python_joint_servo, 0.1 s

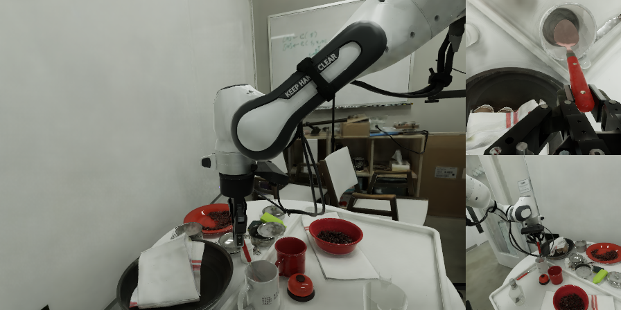R joints 11 39 2 -89 2 130 -30, 692 158 196, 2 6 -100, -66 75 3, 17. Camera 388 575 527, 57 -79 -24, -82 -57 -8
arm.servo_j([0.185, 0.685, 0.029, -1.560, 0.041, 2.269, -0.519])
arm.gripper.move(0.017)

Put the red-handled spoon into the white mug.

arm.servo_j([0.203, 0.700, 0.010, -1.581, 0.021, 2.308, -0.487])
arm.gripper.move(0.000)
